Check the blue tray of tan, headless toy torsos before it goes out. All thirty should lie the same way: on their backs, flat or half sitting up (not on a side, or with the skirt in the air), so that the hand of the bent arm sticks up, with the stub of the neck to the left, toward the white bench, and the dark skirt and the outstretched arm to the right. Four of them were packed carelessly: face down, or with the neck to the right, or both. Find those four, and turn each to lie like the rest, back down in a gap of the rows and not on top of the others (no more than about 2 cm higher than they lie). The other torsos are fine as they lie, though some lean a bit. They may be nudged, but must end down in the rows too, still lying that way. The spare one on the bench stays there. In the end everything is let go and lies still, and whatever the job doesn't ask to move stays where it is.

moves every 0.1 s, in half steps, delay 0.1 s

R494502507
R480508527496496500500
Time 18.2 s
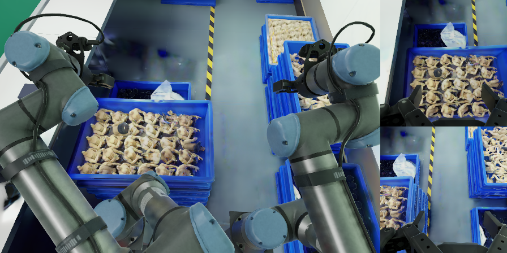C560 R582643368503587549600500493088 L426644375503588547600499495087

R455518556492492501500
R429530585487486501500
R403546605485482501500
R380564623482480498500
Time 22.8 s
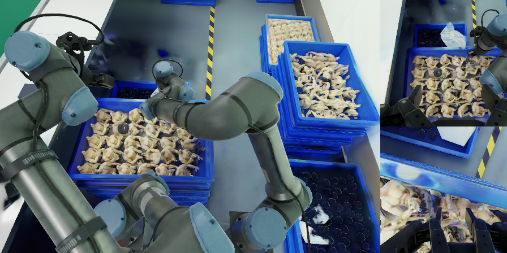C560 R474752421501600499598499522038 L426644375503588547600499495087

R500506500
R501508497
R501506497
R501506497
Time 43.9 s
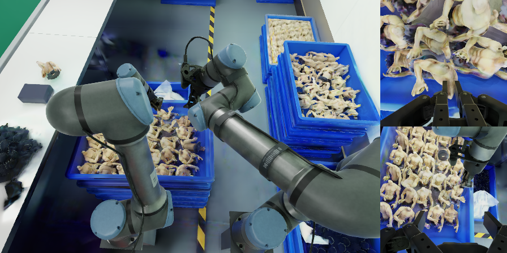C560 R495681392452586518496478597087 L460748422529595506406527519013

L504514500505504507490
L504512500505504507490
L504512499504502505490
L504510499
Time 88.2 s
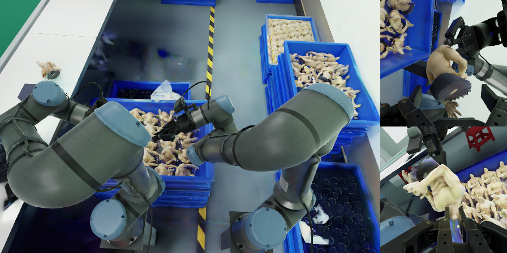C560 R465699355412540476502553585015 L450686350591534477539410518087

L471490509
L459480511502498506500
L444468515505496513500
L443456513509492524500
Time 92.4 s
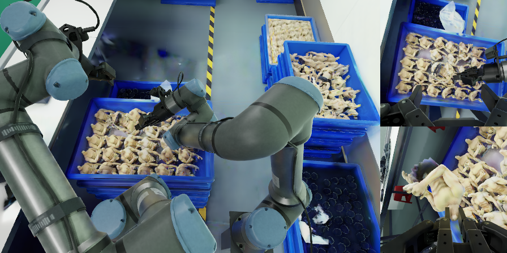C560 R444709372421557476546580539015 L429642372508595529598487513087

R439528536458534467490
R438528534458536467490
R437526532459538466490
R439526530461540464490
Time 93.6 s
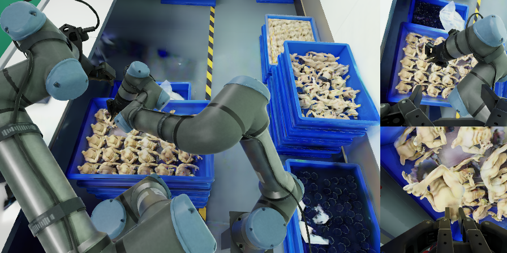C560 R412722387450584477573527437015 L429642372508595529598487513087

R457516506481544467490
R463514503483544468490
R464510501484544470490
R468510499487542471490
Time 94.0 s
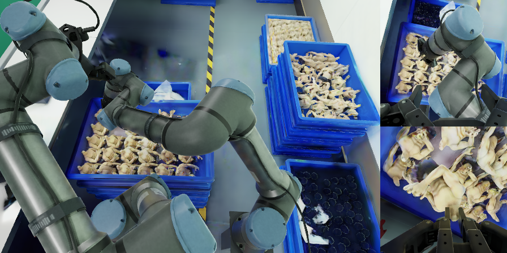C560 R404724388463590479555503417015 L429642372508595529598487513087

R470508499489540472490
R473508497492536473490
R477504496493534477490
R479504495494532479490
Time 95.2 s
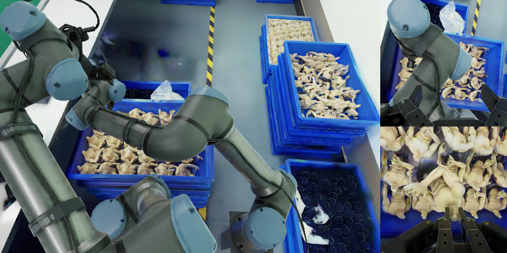C560 R395726387486598483502483401015 L429642372508595529598487513087

hold
R497496499
R497496499
hold
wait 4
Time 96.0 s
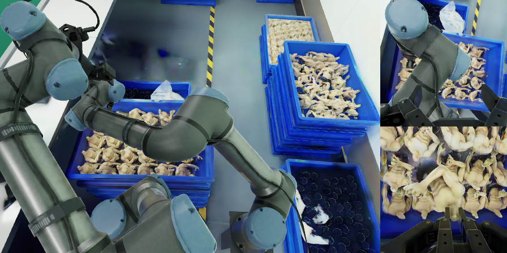C560 R395726387486598484501484401015 L429642372508595529598487513087

R501508502502506499490
R502516506506510498490
R502522506506514498490
R502522506506514498490
R501518504506514498490
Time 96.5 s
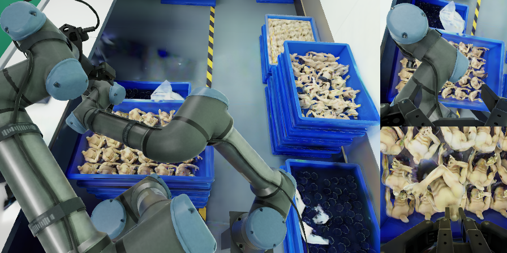C560 R395729388486598487495486401015 L429642372508595529598487513087

R501518504502508499490
R501520502496504500490
R501524504492502501490
R504528505491502499490
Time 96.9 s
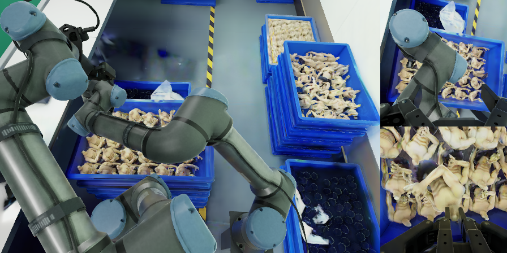C560 R395732388486598488490487401015 L429642372508595529598487513087

R504526505492502501490
R501526504492502501490
R501528504492502501490
R501528504491502499490
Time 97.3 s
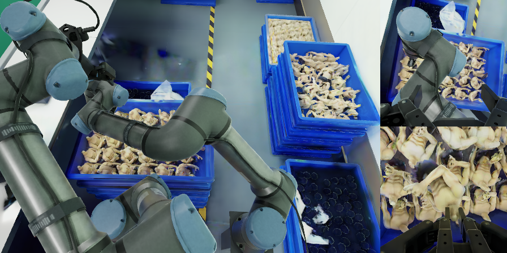C560 R395736389485597483489482402015 L429642372508595529598487513087

R503522503493502498490
R503520503494504500490
R503522503494504500490
R504528505494506500490
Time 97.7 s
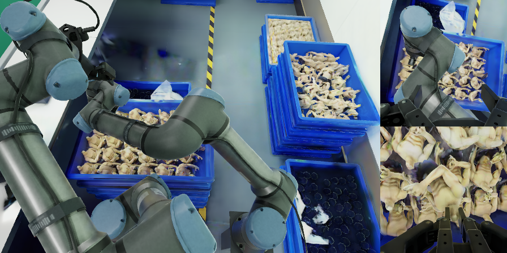C560 R395739389484597480487477403014 L429642372508595529598487513087

R504530505496506500490
R504526505496506501490
R504528505496506500490
R503522503
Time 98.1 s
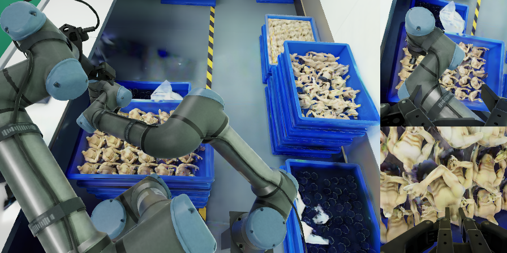C560 R395743390483596478484475405014 L429642372508595529598487513087

R500520506502514499490
R500518511506522500490
R501520513507526497490
R498516511507524497490
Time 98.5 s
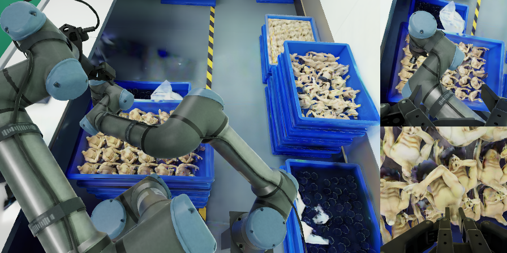C560 R395746391481596481474476406014 L429642372508595529598487513087

R498514511507522497490
R500514511508520499490
R499510509507518497490
R498512507506516498490
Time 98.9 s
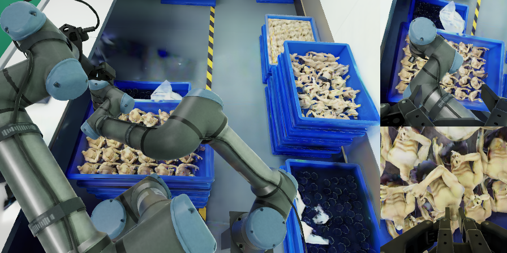C560 R395748393480597488461481410014 L429642372508595529598487513087

R498510507506514498490
R498512507506514500490
R500512506506512498490
R500508504504512499490
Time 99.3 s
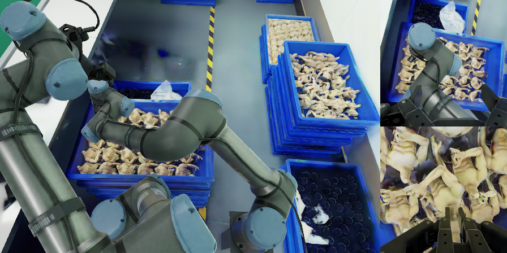C560 R394750395481598494453485413014 L429642372508595529598487513087

R500506504502510499490
R499508503502508499490
R499508503502506499490
R501510502504506499490
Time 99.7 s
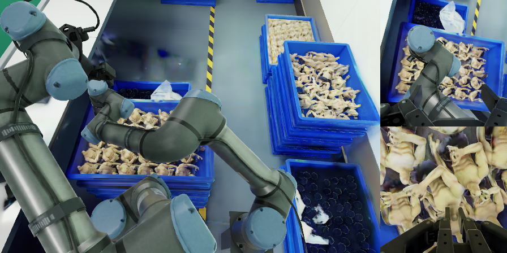C560 R394750396481598497448487416014 L429642372508595529598487513087

R501510504504508499490
R501510504504508499490
R500508504502508499490
R501508504502508499490
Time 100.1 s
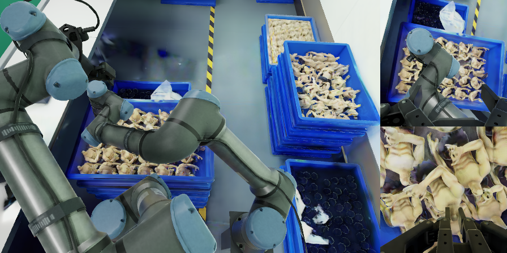C560 R394751396481598500444489418014 L429642372508595529598487513087

R501510504502508499490
R501510502502508499490
R499510503502506499490
R501510502504506499490
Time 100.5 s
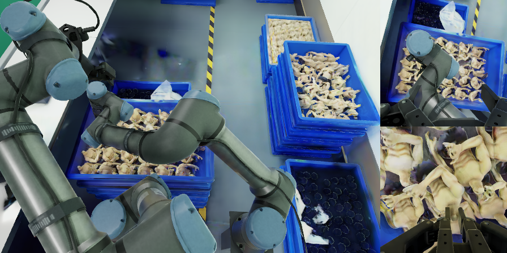C560 R394752397481598502440490421014 L429642372508595529598487513087

R501512504504506499490
R501508502
R500504500
R502504499
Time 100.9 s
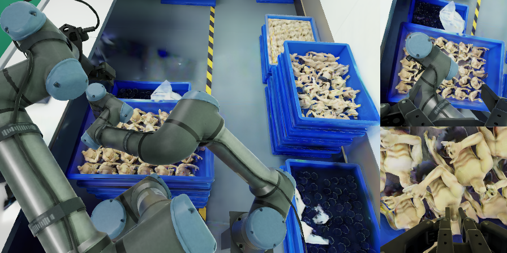C560 R394753397482598505437492423014 L429642372508595529598487513087

R502504499
R502504499
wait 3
R500502500500500500521
R500502500500500500521
R500502500500500500521
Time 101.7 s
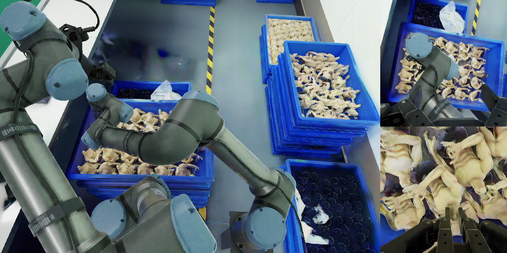C560 R394753397482598505437492423018 L429642372508595529598487513087

R500502500499500498512
hold
hold
hold
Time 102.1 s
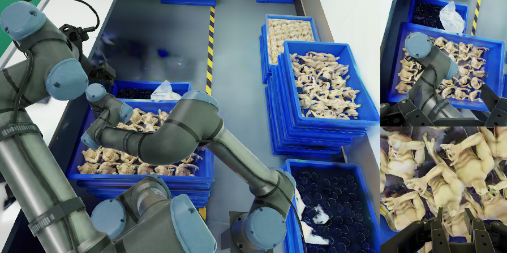C560 R394753397482598504437492423035 L429642372508595529598487513087

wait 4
R504472500
R510446498
R510418498501500502540
R510410498501500502540
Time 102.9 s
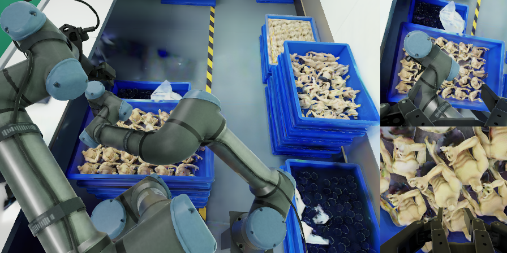C560 R395748397483598504437492423035 L429642372508595529598487513087

R507400502500500500540
R505394502498500501539
R501390504498500501526
R503390501501500502514
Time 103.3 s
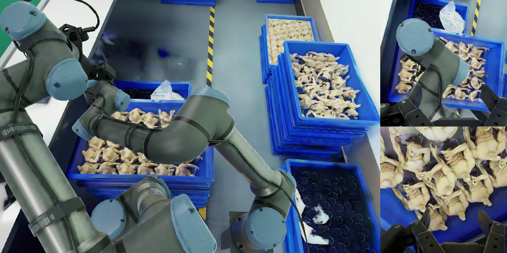C560 R396730397482598504437492423080 L429642372508595529598487513087

R501428502
R501468502
hold
hold
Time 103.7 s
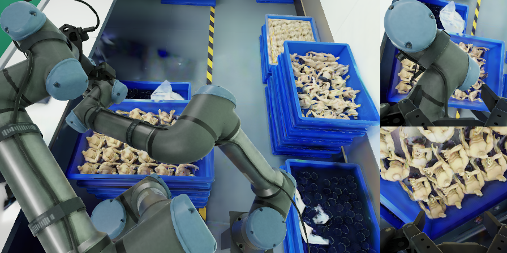C560 R396719397482598504437492423087 L429642372508595529598487513087

hold
R507502502
R529508508497494499500
R561516515497488497500
R596522521496480495500
R624530522496476495500
R647534521494472496500
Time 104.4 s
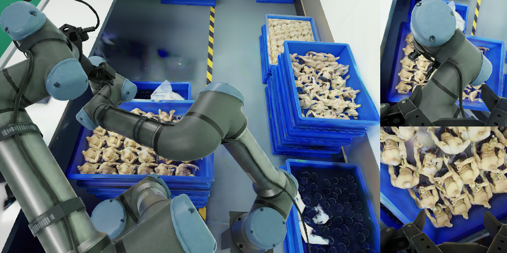C560 R408722399484599501444492417087 L429642372508595529598487513087

R666538514493468498500
R679542505491466499500
R689544490490464502500
R692544476491464504500
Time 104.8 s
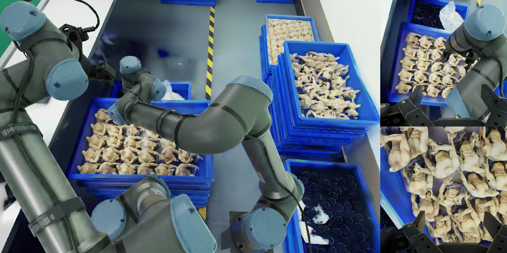C560 R439730401486599493462488408087 L429642372508595529598487513087

R690542464489464506500
R681538453489466506500
R669536444490468508500
R652532438493472509500
